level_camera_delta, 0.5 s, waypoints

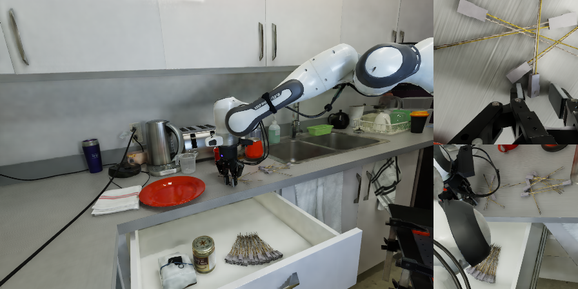R 32 368 799, 2 100 -1, 75 -2 -66, 35. Camera 383, -2 24 97, 100 7 0

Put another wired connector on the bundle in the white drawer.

R497501501501499502473
